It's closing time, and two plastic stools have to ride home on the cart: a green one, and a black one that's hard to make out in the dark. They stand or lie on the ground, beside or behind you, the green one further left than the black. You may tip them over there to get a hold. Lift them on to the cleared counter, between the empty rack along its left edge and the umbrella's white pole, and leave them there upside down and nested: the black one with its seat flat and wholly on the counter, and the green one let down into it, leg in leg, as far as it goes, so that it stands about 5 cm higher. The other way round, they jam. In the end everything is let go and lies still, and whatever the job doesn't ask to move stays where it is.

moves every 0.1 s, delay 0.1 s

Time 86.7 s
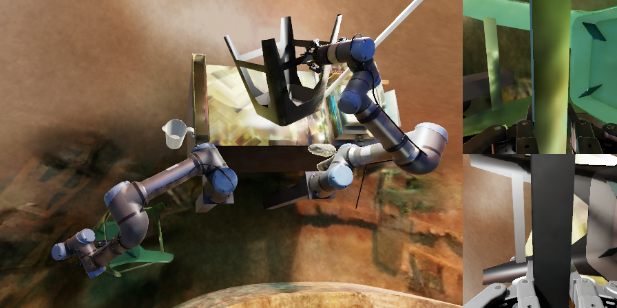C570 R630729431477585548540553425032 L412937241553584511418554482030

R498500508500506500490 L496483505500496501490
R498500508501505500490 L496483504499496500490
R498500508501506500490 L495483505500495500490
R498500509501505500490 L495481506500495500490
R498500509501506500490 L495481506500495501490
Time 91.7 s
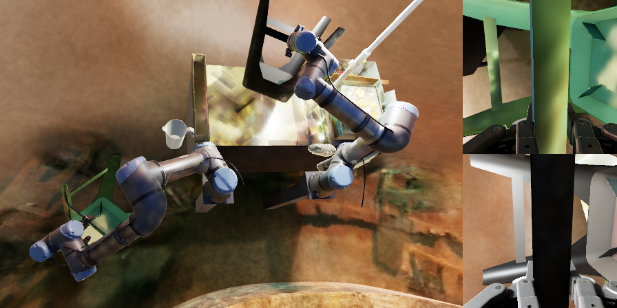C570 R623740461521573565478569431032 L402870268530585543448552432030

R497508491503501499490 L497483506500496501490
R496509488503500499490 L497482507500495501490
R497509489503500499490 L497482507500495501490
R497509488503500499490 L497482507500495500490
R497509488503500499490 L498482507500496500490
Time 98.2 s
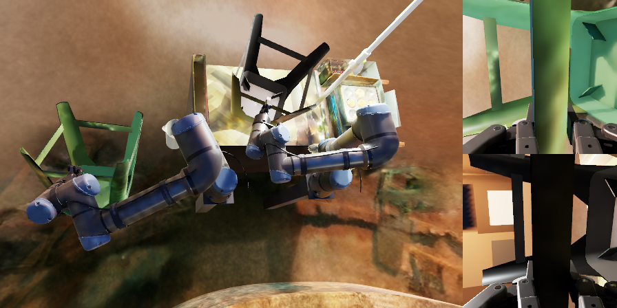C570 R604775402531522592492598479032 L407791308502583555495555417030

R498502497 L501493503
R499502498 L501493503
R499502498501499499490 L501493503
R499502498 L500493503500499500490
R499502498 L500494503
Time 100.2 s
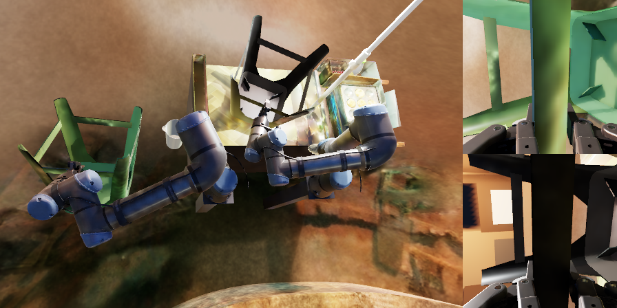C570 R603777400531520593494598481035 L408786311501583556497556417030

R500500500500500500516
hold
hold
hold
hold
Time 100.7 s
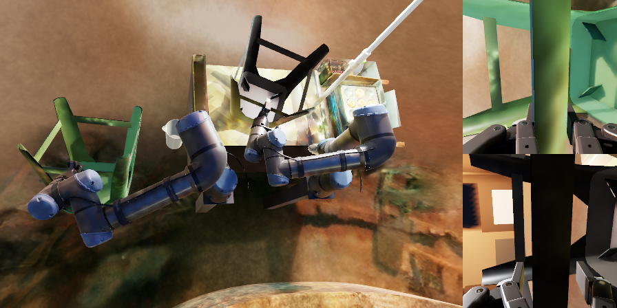C570 R603777400531519593494598481054 L408786311501583556497556417030

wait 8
R498499494495500502500
R496499488491500503500
R497499489492500503500
R498498489492500502500
R497496488490500503500
R496495485488500504500
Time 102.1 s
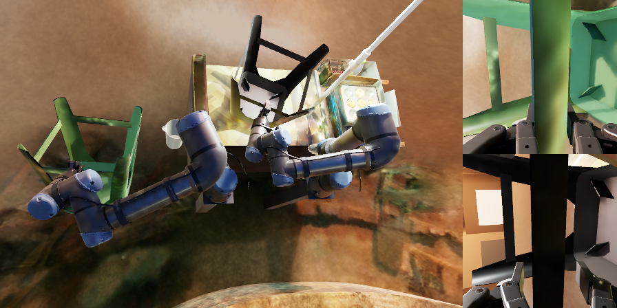C570 R601777396530531590490595471054 L408786311501583556497556417030

R496493487488500504500
R497491487488500503500
R497489487488500503500
R498492491491500503500
R499490494494500502500
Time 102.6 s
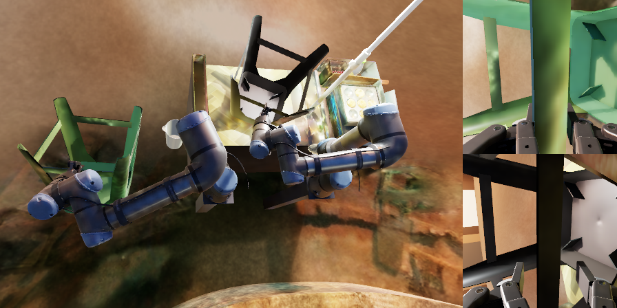C570 R599773390528548583485588454054 L408786311501583556497556417030

R500487497496500502500
R500483496497500501500
R500484497497500501500
R500484496497500501500
R499484496496500501500
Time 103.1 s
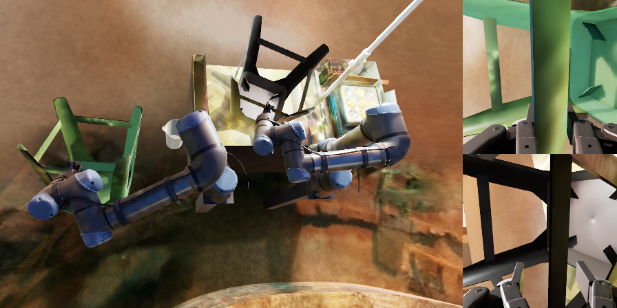C570 R599768388527554580483584449054 L408786311501583556497556417030

R500488498
R500488499499500501524
R501487500500500501524
R501482500500500501523
R500483500500500500511
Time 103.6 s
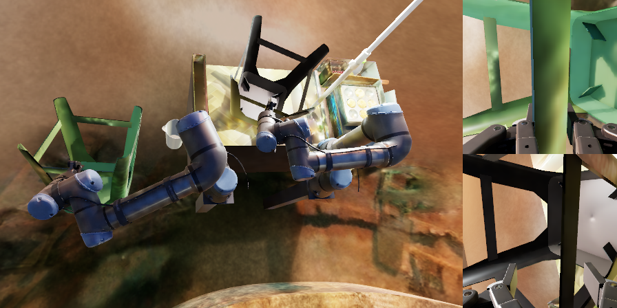C570 R598761388526556578482583447073 L408786311501583556497556417030

R501485500
R500491500
R500497500
hold
hold
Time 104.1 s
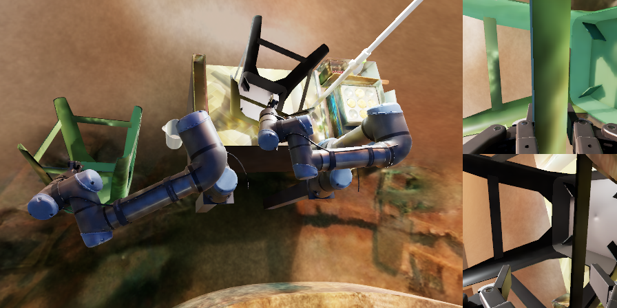C570 R599757388526556578482583447078 L408786311501583556497556417030

hold
R503496508500502501500
R510486531502506503500
R523472563506512507500
R539460591509518510500
R558450607512522511500
R575444611513524511500
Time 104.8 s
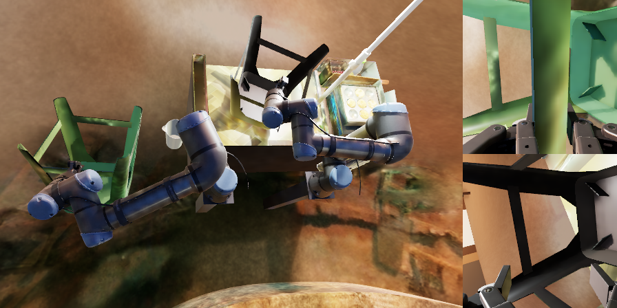C570 R609746411534553578467584458078 L408786311501583556497556417030

R586444603515524509500
R588448587514522508500
R577458565512518506500
R553472539507512504500
R524488517503505502500
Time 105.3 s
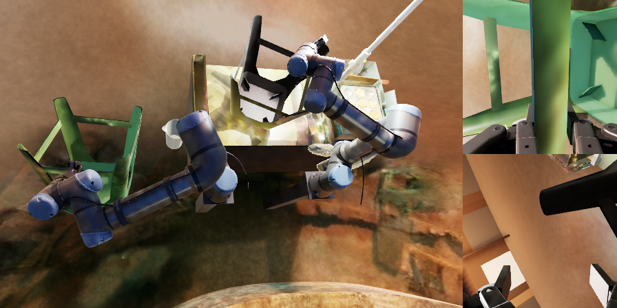C570 R646723451554542573447584491078 L408786311501583556497556417030

R506497504
hold
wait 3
R503500499500501501500
R509503499499504504500
R516506499498508510500
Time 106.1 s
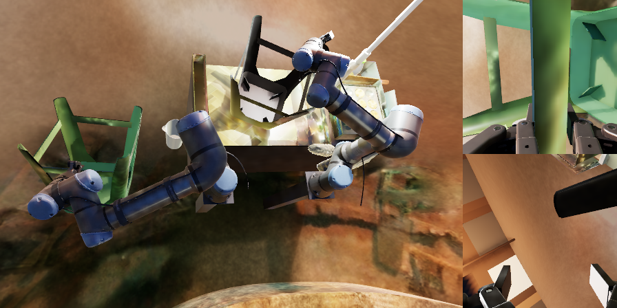C570 R650722453555542572445583494078 L408786311501583556497556417030

R523509498497512516500
R528510496497515522500
R530512494496517526500
R529511493496519531500
R525510492496521534500
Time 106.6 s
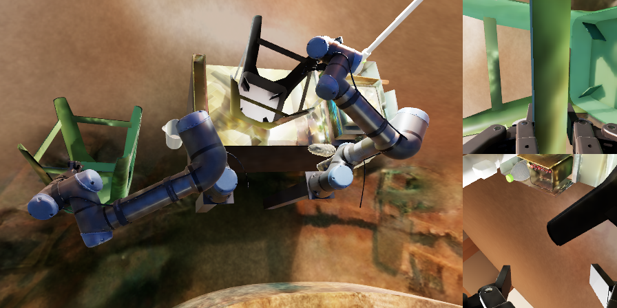C570 R661726451554562558423563504078 L408786311501583556497556417030

R521505492497522537500
R515499492497522539500
R510491493498522541500
R504482495498521543500
R500472496500519543500
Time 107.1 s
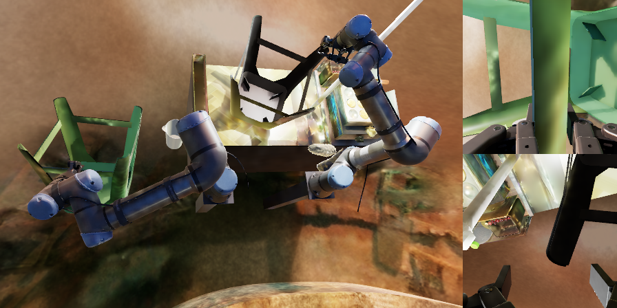C570 R669727447524588541406510534078 L408786311501583556497556417030

R498461497501516543500
R497451496502514542500
R498442496502512540500
R499435493503510538500
R502432491505507535500
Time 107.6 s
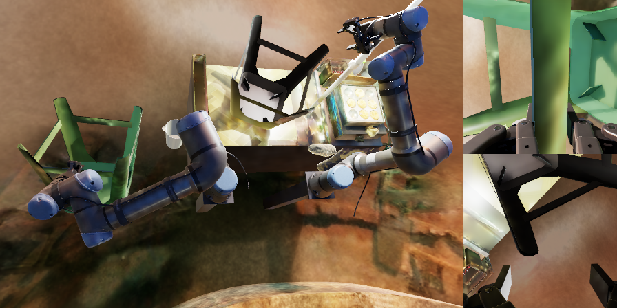C570 R668707446474586544431452553078 L408786311501583556497556417030

R504431487506504532500
R505434485506502528500
R506439483505501524500
R506447483505500519500
R506456484504500515500
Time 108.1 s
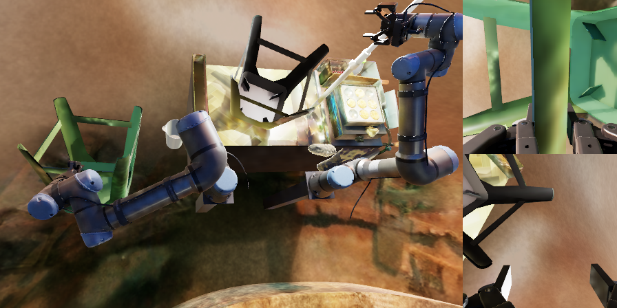C570 R670678439442562553463422551078 L408786311501583556497556417030

R505467487504499511500
R503479491502499507500
R501490495501499503500
R500497499
hold
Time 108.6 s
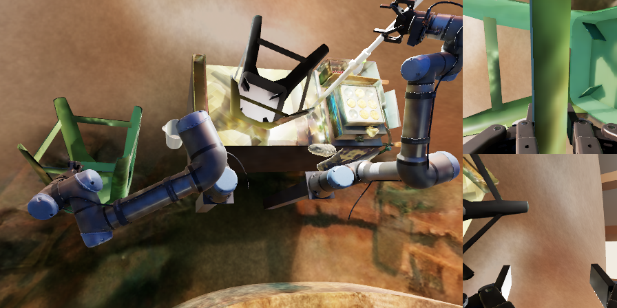C570 R671667435434551554473416547078 L408786311501583556497556417030

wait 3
L501495503
L503490506500498499490
L504486509
L504485509
L503486509499499500490
L502490506
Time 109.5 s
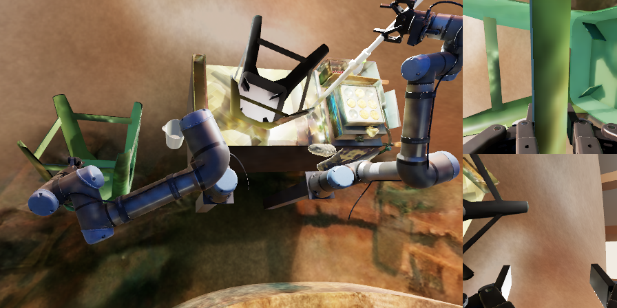C570 R671667435434551554473416547078 L410782314501583556499556417030

L502490506500498500490
L502489506
L503485509500498500490
L504486509
L504486508499498500490
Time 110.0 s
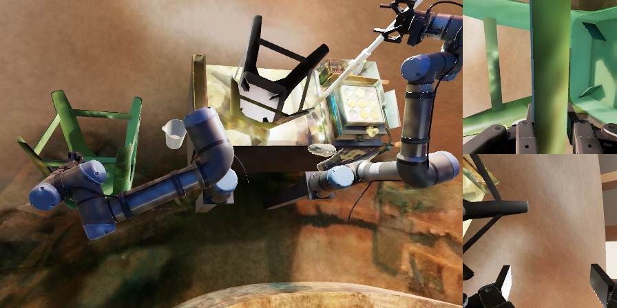C570 R671667435434551554473416547078 L411777317499583555501555417030

L504486508500498500490
L503485508500497499490
L502489507
L502489507
L503489507499499500490
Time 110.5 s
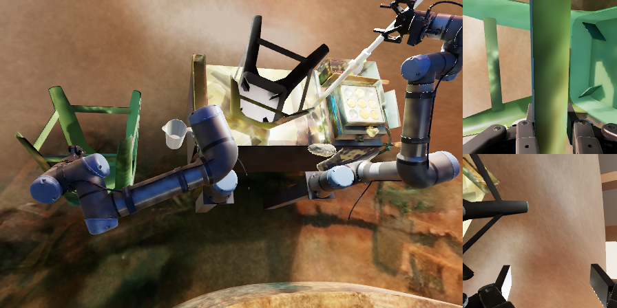C570 R671667435434551554473416547078 L413771321499584555504555417030

L504486509
L504486508500498500490
L504486508500498500490
L504485509
L504486509499498500490
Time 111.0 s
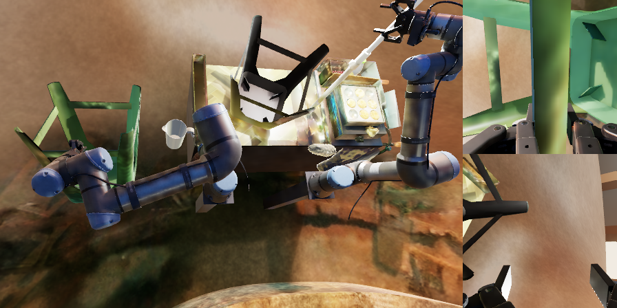C570 R671667435434551554473416547078 L415765324497584554506554416030

L503488507
L503488507500498500490
L503487508
L504486509500498500490
L504486509
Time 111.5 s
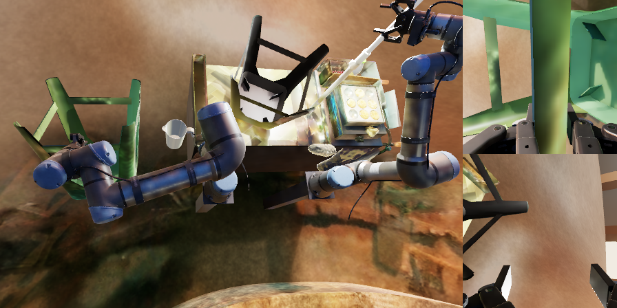C570 R671667435434551554473416547078 L416760328496584554508554416030

L504486509500498500490
L503486509500498500490
L503486509
L503488507499498500490
L504487508
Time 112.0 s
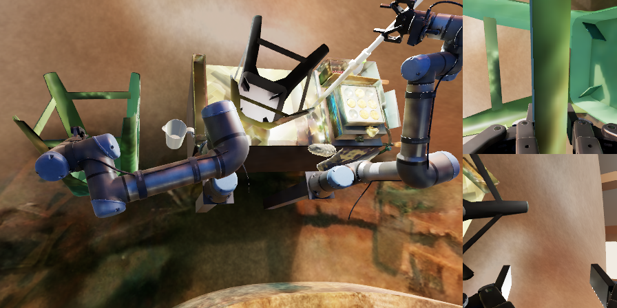C570 R671667435434551554473416547078 L418754332495584554510554416030

L504487508500498500490
L504486509500498500490
L504486509
L504486509499498500490
L504486508
